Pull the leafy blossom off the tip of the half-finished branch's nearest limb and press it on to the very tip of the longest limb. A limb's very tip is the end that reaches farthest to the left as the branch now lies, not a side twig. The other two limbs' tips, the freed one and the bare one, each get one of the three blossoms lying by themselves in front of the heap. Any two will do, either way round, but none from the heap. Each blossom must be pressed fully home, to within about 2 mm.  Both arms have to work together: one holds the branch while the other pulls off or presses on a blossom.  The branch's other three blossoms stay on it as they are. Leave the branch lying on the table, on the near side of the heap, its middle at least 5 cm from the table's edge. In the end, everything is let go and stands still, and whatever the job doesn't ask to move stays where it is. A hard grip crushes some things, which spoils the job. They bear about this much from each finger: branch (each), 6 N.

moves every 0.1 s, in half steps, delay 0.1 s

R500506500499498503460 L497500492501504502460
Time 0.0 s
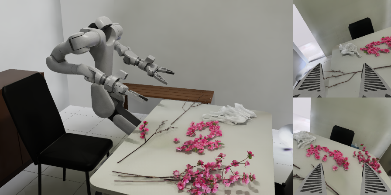C520 R498645649589536470481470407119e361608732 L542649769587538471458531415119e427584864

R502512499498494505460 L495502485499506503460
R504518499497490510460e473536444 L487506477498510505460
R504518499497490510460e471542430 L486506473498512507466e479508495
R507516502497488510460 L488506472498512507475e476514492
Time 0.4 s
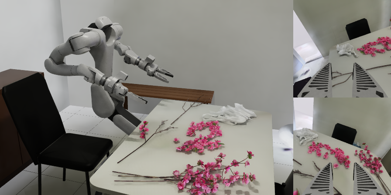C520 R498648648588540474486468406054e359612727 L541649765585540465452529417055e427583864

R507510502498492507481 L495500487499506504500
R507508502498492505495 L495500485499506504500
R504514499496490508500e495528457 L491502476499510504500
R503520497497490510500e500532451 L489504470500512506500e492514496
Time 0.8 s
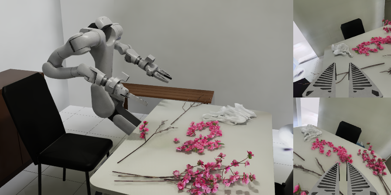C520 R499651649587544479494466406022e358618719 L539650761581543460446527420039e424584863

R506520500497490510500 L487504471498512507500e489518493
R506520500497490510500 L491500476498510505500
R503514497498492505500 L495502485499506504500
R502512495498494505500 L493502481499508504500
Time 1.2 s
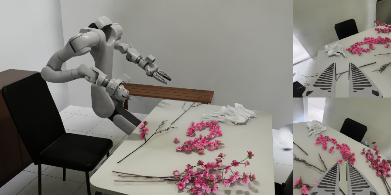C520 R500655649586549484503464407022e358624710 L537651756576546453439524424039e424586863

R504514501498492507500 L491502474499510504500
R503518497497490510500 L487504471500512506500e506516498
R502518495497490510500 L487502471500512506500e505518496
R504518494496492508500 L492500473498512505500
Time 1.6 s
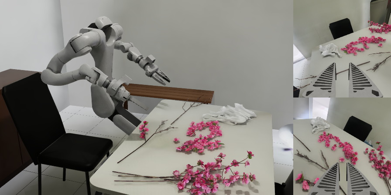C520 R500658649584553489511464408022e360628704 L535652750570549448433521429039e426587863

R505516496496492508500e513518472 L493500475498510505500
R502518495496492508500 L491504476499510504500
R502516495496492508500 L491504474499512504500
R502518493497492510500 L488504472500512506500
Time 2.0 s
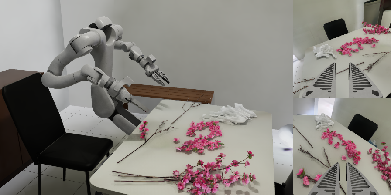C520 R501661649582557493519463409022e362632697 L533652745564550442427517434039e429589863

R504518492497492510500 L491504474500512506500
R504518492494492508500 L490502472498512505500
R502516493496492508500 L491502476499510504500
R502516495497492510500 L491502476499512504500e538494505
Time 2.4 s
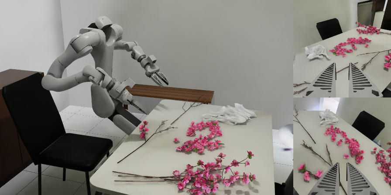C520 R501665649578562497527462411022e364634689 L530652739557552436421513440039e434591864

R505516496497492510500 L491502474499512504500e544490505
R505516496496492508500 L487504471500512506500
R503518497496490508500 L490502472499512504500
R503520497497490510500 L492502473499512504500
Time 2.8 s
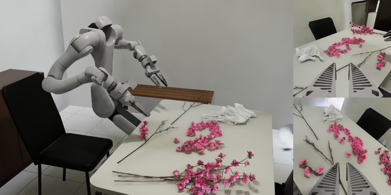C520 R502668649574567501535462414022e366636681 L528653734549554432416509447039e442590864

R504516494496492508500 L491502474500510506500
R504514494498492507500 L489504474501510504500
R501516497498492507500e505492447 L489504474503510503500e551484499
R503516497496492508500e504488439 L486504473504510505500e554480498
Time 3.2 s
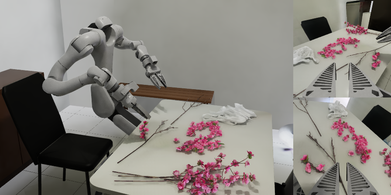C520 R502671649571571504542463417022e369637673 L525653728542556429412506453039e449590864

R500520494495492510500 L489502474505510502500
R503518497497492510500 L489504474505510502500
R504516501499490509500 L489504474503510503500
R503512501499494504500e505486460 L495502485503506501500
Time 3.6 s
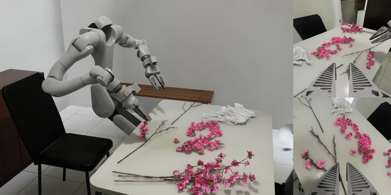C520 R502675648566575506549464421022e370635663 L522654723536558427409504459039e460587863

R503510501499494504500e502484459 L495502485504506501500
R496516495496494508500 L486506479506508500500
R500516494497494510500 L487504477508508499500
R502518499499492509500 L487502475507508502500
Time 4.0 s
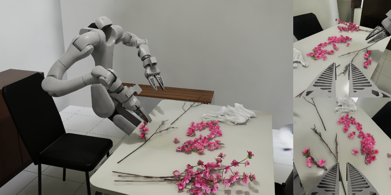C520 R503677648562578509554465424022e372633656 L520655719532561427407504463039e468584861

R506516498498492507500 L491500474508508499500
R504516501496490508500e515478452 L492498473508508497500e560466472
R503512501498492507500e510474452 L494498479506506498500e545476477
R501512496496494508500 L505486477504506494500
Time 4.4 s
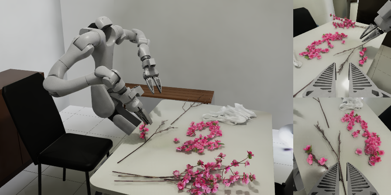C520 R503680649558581511560467427022e375631649 L516657714527566429405504468039e481577856

R502514495498494507500 L495492474507506495500
R503514497498492507500 L503484471508506493500
R504514499498492507500 L504474464509508490500e561622463
R503514501498492507500e518476462 L500466453507512489500e572630445
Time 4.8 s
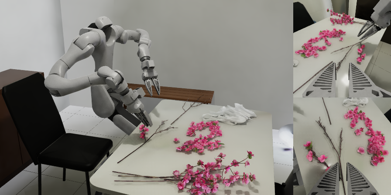C520 R503683648553584512565469431022e378628643 L513661713524571433405504470039e490579851

R504512501498492507500e517474460 L492464443505514490500e578596432
R502514495496492506500 L496472455504508492500
R502510495496492506500 L501478466506506494500
R503510501498492505500 L493488469508508497500
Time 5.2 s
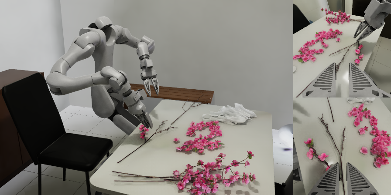C520 R504686648548587514570471435022e382624637 L510658706522574436403508476039e502596840

R504508501499494504500 L497488467507508495500e562484442
R503508501499494504500e517480475 L493492469507506495500e560472442
R504508499498494505500e518476472 L501484468506504494500
R502510495496494506500 L497486467505504496500
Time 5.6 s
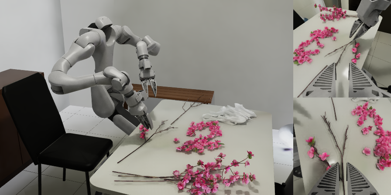C520 R504688649544588515574474438022e385622633 L506660701519579441402510482039e514594827

R505508496498496505500 L503482467505504496500
R503506497 L503482467507504495500e552402439
R502502495501498502500 L502480465506504494500e546402433
R499504498e505484485 L506476464504504494500
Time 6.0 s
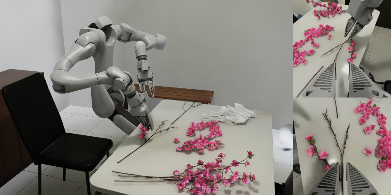C520 R504689648542590515576475440022e388620630 L502661697517583446402511486039e525580815

R501504502499496503500e507482485 L502482465504506494500
R499506496 L494492472506506498500
R501504497 L491494476506504498500e512444445
R501504497499498503500 L491498480506504498500e508444446
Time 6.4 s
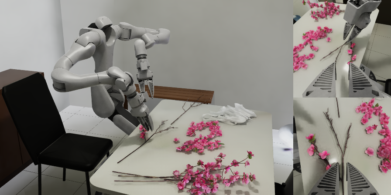C520 R504690648540590516578476442022e389618628 L501659691516585449401513490039e529569804

R501502497 L497490480
R504498494 L495494485504502499500
L489502487506502500500e500456460
L493500486e497446461
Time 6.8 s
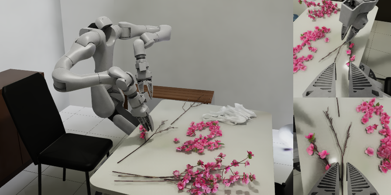C520 R505690648539591516578476443022e390617627 L500659689516586452401514492039e531561796

L498492482502502499500
L497494486504502499500
L494500489
L495500491504504499500e490452472
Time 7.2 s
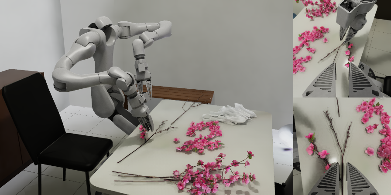C520 R505691648539591516578476443022e390617627 L499659686516587454401515494039e530554789

L494502494e485440471
L501490485501502497500
L498494488
L495500493e486460479
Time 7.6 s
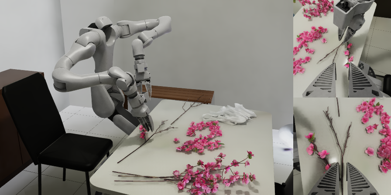C520 R505691648539591516578476443022e390617627 L498659685515588456401515496039e528546784

L495500493503502501500e482450474
L500492487
L499496490504502499500
L495502491e481466471
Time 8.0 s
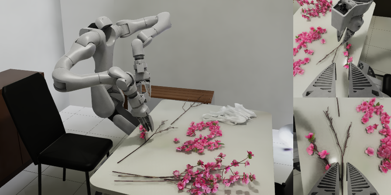C520 R505691648539591516578476443022e390617627 L497659683514589457401515497039e526540780

L495500491e478460469
L500496494
L501498497
hold
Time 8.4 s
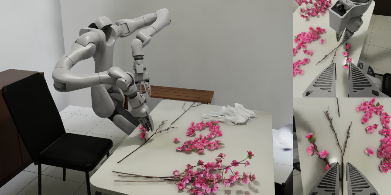C520 R505691648539591516578476443022e390617627 L496659682514590458401515498039e523535776

hold
R503508501
R506516504
R513520502 Le485476488
R517520500 Le483470487
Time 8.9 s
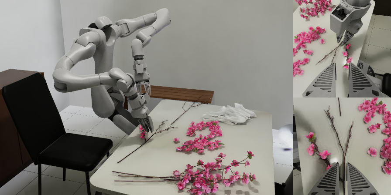C520 R504693649538591516579477443022e390618628 L496660682514590458401515498039e523535776

R518520498 L501494496
R516514496
R516514496
R516520498 Le485476488
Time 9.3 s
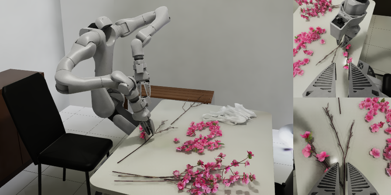C520 R506698650538591516579477443022e392620628 L496659682514589458401515498039e521532775

R514514497 Le483472487
R513504495 L503494497
R509504497
R508502497
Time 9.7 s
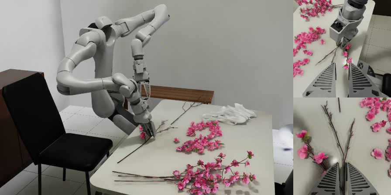C520 R508701650538591516579477443022e393621629 L496659682514589458401515498039e520529774

R507500495
R505500496497500499485
R505500496497500499485
R505498496
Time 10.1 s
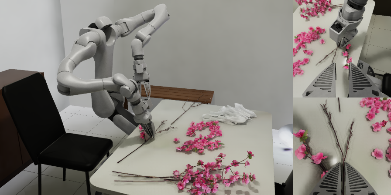C520 R508701650538591516579477443007e394622629 L496659682514590458401515498039e519528774

R505496496
R503498497
hold
R500494500 L503506501
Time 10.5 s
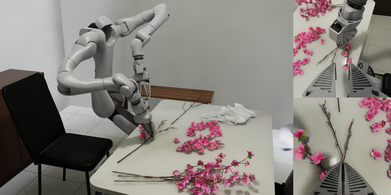C520 R509701650539591515579476443005e394622629 L496659682514590458401515498039e519529774

R500490500 L504512501497502499500
R503482497497500499500 L508518499492502496500
R505476496495500498500 L509524501490502497500e513522508
R508476497 L509522501490500497500e510516505
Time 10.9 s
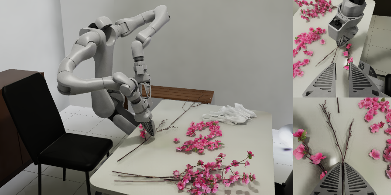C520 R509699650539591515578475443005e394621629 L497662682515588455401517499039e521531774

R511476494495498498500 L508518497490500497500
R514474493492498496500 L508518497490500497500
R513474495492498496500 L509522501491502499500
R511472496492496496500 L509522501491502499500
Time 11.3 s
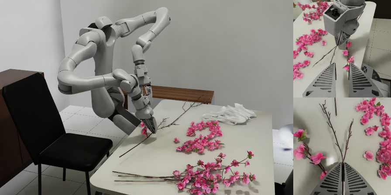C520 R511694649542590511578471445005e395620627 L499666682517585449402519499039e523535775

R508482497495498498500 L506514500493500498500
R508484497495498498500 L504512501493500498500
R511482496492498496500 L506514500493500498500
R513480495492498496500 L506516500493500498500e506516500
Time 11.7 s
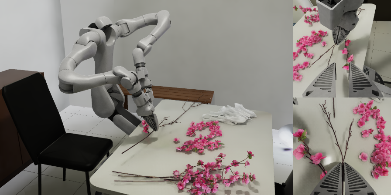C520 R513690649544590508578467447005e397619626 L501670682518582445402520499039e525540777

R513480495492498496500 L506514500493500498500e504514499
R511482496492498496500 L506510498493500498500
R509484497494498496500e503502501 L506510498
R509486495495498498500e503504501 L506510498496500499500
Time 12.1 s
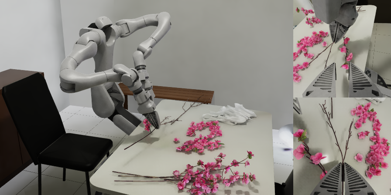C520 R516686648546589504578462450005e399618625 L502673683518579442402521498039e527543778

R504490501497498499500 L508510497
R507488502497498497500 L506510500496500499500
R506488500 L506508500
R506490498496498499500 L504508501496500499500
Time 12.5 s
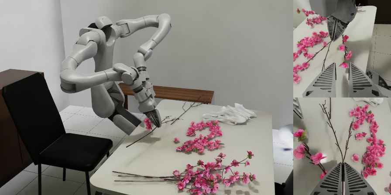C520 R518684648548588502578459452005e399618625 L503674683519578440402522498039e528546779

R503492497 L506506498
R507490495497498497500 L504508499497500499500e501508496
R505492496 L506506498
R504494499496498499500 L506506498497500497500
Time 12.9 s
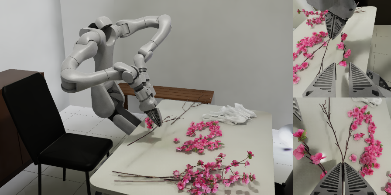C520 R519682647549587501578457454005e400618624 L503676683519576438402522498039e528548779

R504492501 L508506497
R506490498497500499500 L504506499497500499500
R505492496497500497500 L504504499
R502494499 L504506501496500499500
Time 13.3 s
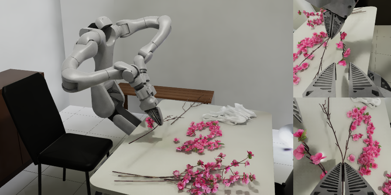C520 R520681647550587499577455455005e401617624 L504677683519575437403523498039e528550779

R500496500497498499500 L506506498
R501494497496498499500 L506506500
R502496499 L504502499
hold
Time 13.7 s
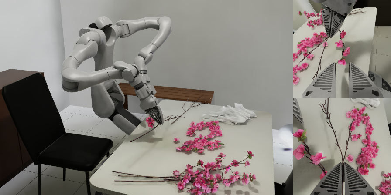C520 R521680647551586498577454457005e402617623 L504678683519574436403523498039e529551780

hold
hold
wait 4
L504506492
L504510488499500503500
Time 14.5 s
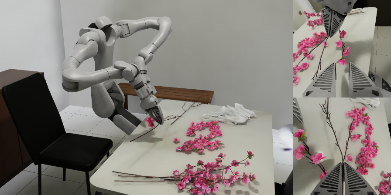C520 R521679647550586498577454457005e402616623 L505678683520574436403524497039e529552780

L501514480
L503518478501502504500
L499518479
L501520485
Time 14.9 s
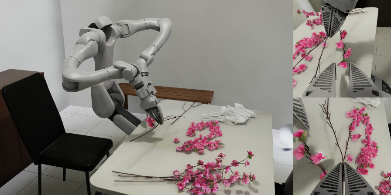C520 R521679647550586498577454457005e402616623 L506681679518574435402522498039e529554778

L499522485
L498518488
L497512492
L495504498
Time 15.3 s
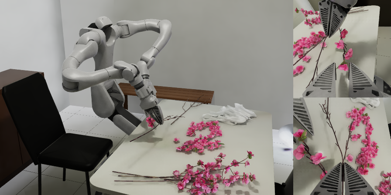C520 R521679647550586498577454457005e402616623 L507685676518574436402522498039e529556775

L496500499
L496500499501502502484
L496500499501502502484
L500500500500500500493
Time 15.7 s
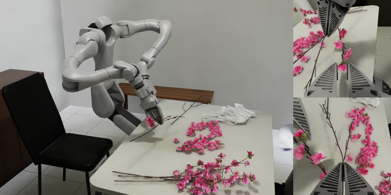C520 R521679647550586498577454457005e402616623 L506685676517575436402521499026e529557775

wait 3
L499500503
hold
L499500509
L499498515
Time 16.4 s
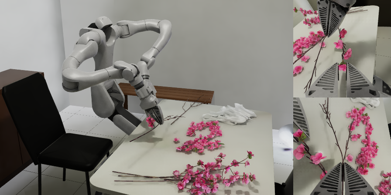C520 R521679647551586498577453457005e402616623 L506685676517575436402521498023e529556775

R499502498 L501496521
R499502496 L502494525497502499500
R499502496502498499500 L502494523e506502534
R498504494504496501500 L500494523498502501500e503500539
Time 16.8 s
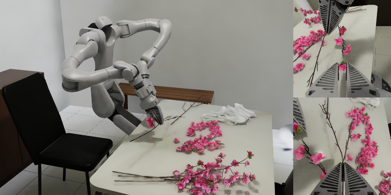C520 R521679646551586498577453457005e401616623 L506684681517574435402521499023e530556779

R493508492504496501500 L499496528499506503500
R490510491503496501500 L501498533499506503500
R487514494503494503500e478506510 L508492529496504499500
R490510491504494501500e481508511 L505492526496504499500
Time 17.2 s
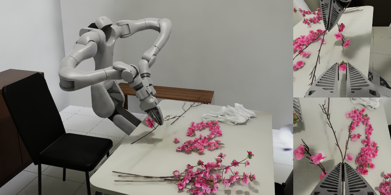C520 R520679645551586501579454458005e398616624 L506684686513574434402520503023e530555787

R494510494504496501500 L503492520498504501500
R488514496505496502500 L503492520496506501500
R492508490507494502500 L504490524494508502500e494494549
R488512490507492502500 L506490528496506501500
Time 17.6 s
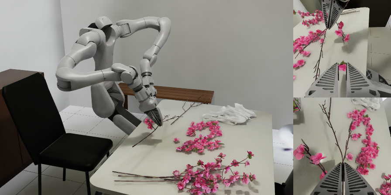C520 R519680642551586505580455460005e395616625 L505683692510572432402520507023e530554793

R488512490507492502500 L508490527496506501500
R487514492507494502500 L505490526494506502500
R490512489507494502500 L511490524494506500500e487502560
R488512490507492502500 L511490524496506499500e484504563
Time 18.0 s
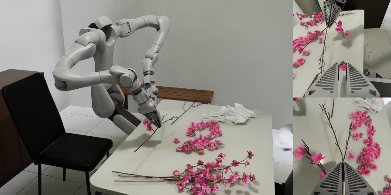C520 R518681640550586511582457462005e392616626 L505682697505570429402518512023e528553803

R492508488506494500500 L511496526498504501500
R490508491506494500500 L515500524496506501500
R490508489506494500500 L518500521494510502500
R489508487506494500500 L523500522494510502500e477518561
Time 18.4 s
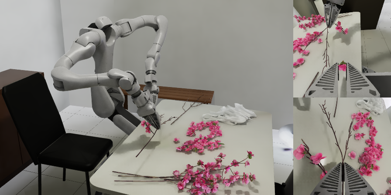C520 R516682637549585517584458465005e390616626 L506682703500569427403517517023e525553812

R489508487507492502500 L525500521494510500500e474524569
R491508486507492502500e499488492 L525508527494506502500
R496502484506494498500e501486491 L517506524494506502500
R497502486 L518508515496508501500
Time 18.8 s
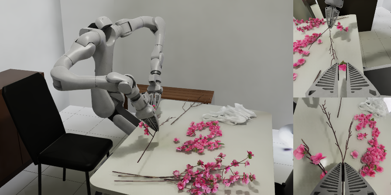C520 R514684635548585523586461467005e390615626 L510682707493566425404517524023e522557822

R495504493503496501500 L524510506496508501500e490530525
R498500494 L520512503496508501500e492536524
R500498494 L515522512498506505500
R499500496502498499500 L513516506497506503500
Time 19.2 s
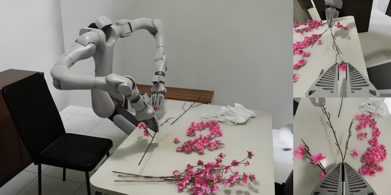C520 R514685633547585525587461468005e390614625 L514684708488564424406517529023e520561825

R499500496 L512512504496506501500
R499500496502498499500 L508510504498506501500
L507510502498506501500
L503506501e501514502
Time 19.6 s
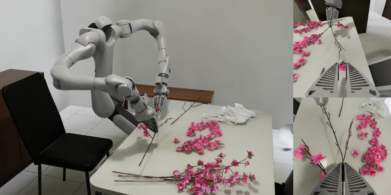C520 R513685633547584526587461469005e390614625 L517686709485562423407517532023e521563824

L502506499e501514502
L504510501501502502500
L506512500501504502500
L503508497
